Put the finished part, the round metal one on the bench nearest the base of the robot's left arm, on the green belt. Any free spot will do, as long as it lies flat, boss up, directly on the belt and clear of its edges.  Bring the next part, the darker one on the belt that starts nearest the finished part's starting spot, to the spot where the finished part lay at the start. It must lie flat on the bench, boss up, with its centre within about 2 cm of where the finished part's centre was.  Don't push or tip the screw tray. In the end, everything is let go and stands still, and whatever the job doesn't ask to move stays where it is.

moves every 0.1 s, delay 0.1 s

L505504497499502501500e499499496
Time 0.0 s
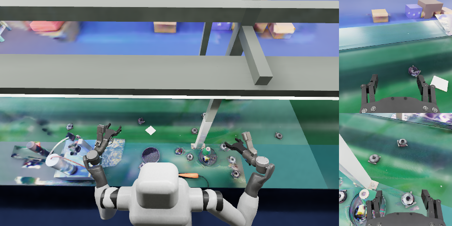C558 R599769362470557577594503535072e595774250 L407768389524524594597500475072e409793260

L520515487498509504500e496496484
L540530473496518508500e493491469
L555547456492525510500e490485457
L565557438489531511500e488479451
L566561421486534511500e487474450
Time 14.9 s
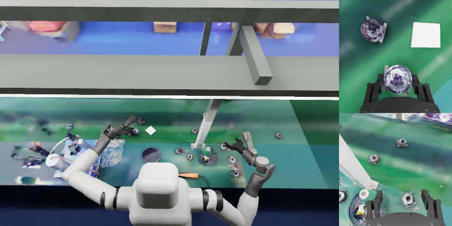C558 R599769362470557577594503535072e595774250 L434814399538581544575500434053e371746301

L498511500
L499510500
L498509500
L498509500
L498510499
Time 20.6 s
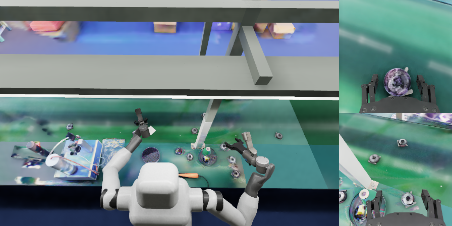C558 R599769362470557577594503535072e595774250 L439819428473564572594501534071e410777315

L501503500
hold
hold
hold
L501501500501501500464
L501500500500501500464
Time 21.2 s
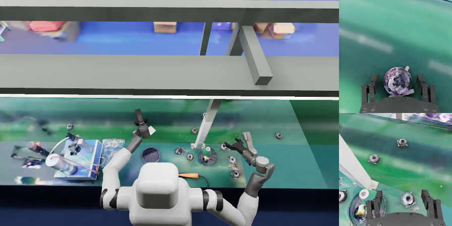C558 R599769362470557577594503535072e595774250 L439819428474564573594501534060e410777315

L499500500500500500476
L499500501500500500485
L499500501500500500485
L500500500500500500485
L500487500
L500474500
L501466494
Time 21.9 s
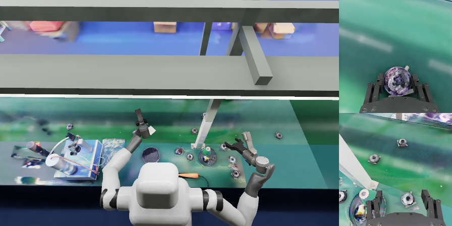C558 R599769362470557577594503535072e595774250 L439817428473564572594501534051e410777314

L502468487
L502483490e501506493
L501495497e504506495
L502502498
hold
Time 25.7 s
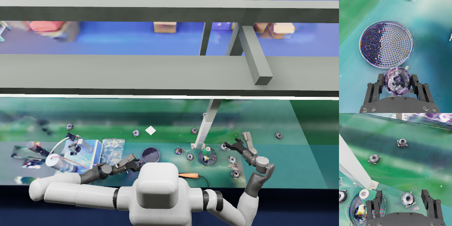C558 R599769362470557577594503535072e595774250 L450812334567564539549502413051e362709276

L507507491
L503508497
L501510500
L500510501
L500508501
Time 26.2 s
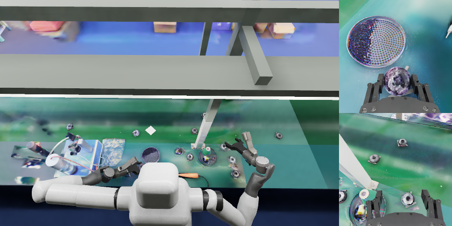C558 R599769362470557577594503535072e595774250 L452817331567564538549501413051e361716275

L500508501
L500508501
L500508501
L500505501
hold
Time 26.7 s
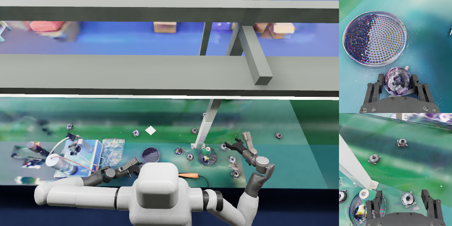C558 R599769362470557577594503535072e595774250 L453820331567564538549501413051e360721274

hold
hold
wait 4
L499500500500500500521
L499500500500500500521
L499488500500500500516
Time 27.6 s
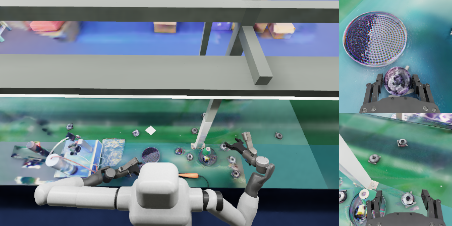C558 R599769362470557577594503535072e595774250 L453820331567564538549501413061e361720274

L500476500
L496468501
L490467500
L482468500
L478470499
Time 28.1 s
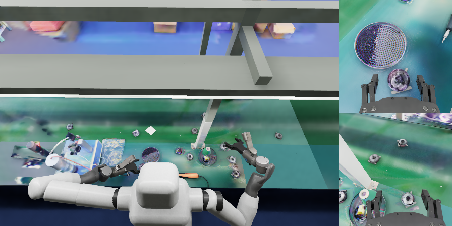C558 R599769362470557577594503535072e595774250 L450807331567563538550500413071e364703278

L485483500
L495495500
L501497500
L502497500
Le498503495
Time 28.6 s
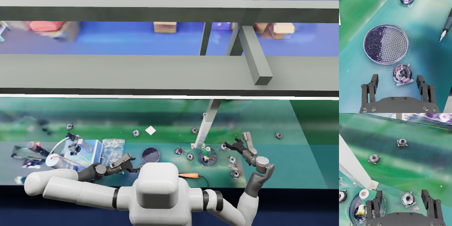C558 R599769362470557577594503535072e595774250 L445802332568563538549500413071e370690279

Le496505492
Le496505491
Le496505491
Le496505491
Le496506490
Le495506490
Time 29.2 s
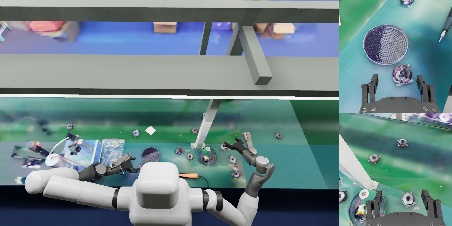C558 R599769362470557577594503535072e595774250 L445802332568563538549500413071e370690280

Le495506490
Le495506489
Le495506489
Le495506489
Le495507489
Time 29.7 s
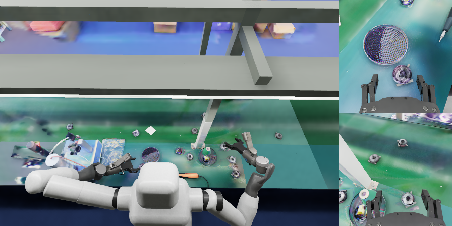C558 R599769362470557577594503535072e595774250 L445802332568563538549500413071e370690280

Le495507489
Le495507489
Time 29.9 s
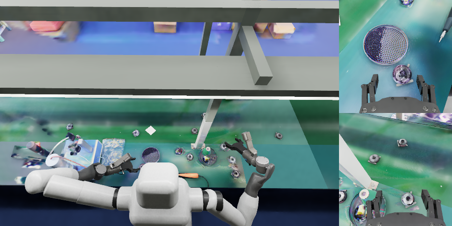C558 R599769362470557577594503535072e595774250 L445802332568563538549500413071e370690280

done
